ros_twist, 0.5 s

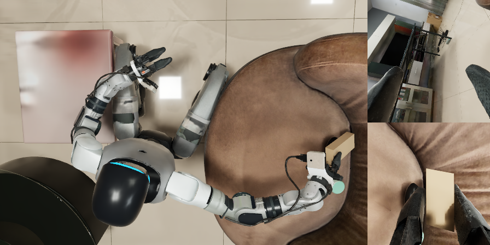R 194 -545 615, 69 -34 -64, 28 -69 67, 22. L 332 34 556, 71 -71 -2, -23 -20 -95, 74. Camera 286 -86 1546, -14 0 -99, 30 -95 -4

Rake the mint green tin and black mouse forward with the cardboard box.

right_twist: {linear: {x: -0.003, y: -0.009, z: -0.008}, angular: {x: -0.01, y: 0.05, z: -0.06}}
right_gripper: {position: 0.000}
left_twist: {linear: {x: 0.000, y: 0.000, z: 0.000}, angular: {x: 0.00, y: 0.00, z: 0.00}}
left_gripper: {position: 0.074}
